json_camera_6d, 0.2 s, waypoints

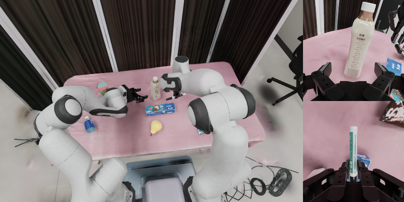R 165 -39 1226, 2 56 83, 34 77 -53, 15. L -57 -57 1272, 80 -26 54, 58 55 -60, 85. Camera 1135, -3 -56 -83
{"right": {"position": [0.165, -0.039, 1.226], "rotation": [0.940, -0.291, 0.178, 0.341, 0.773, -0.534], "gripper": 0.015}, "left": {"position": [-0.057, -0.057, 1.272], "rotation": [0.147, -0.792, -0.592, 0.579, 0.555, -0.598], "gripper": 0.085}}

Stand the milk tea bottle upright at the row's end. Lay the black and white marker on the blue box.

{"right": {"position": [0.136, -0.028, 1.219], "rotation": [0.961, -0.243, 0.135, 0.277, 0.791, -0.546], "gripper": 0.000}, "left": {"position": [-0.088, -0.037, 1.248], "rotation": [0.167, -0.884, -0.437, 0.634, 0.436, -0.639], "gripper": 0.085}}
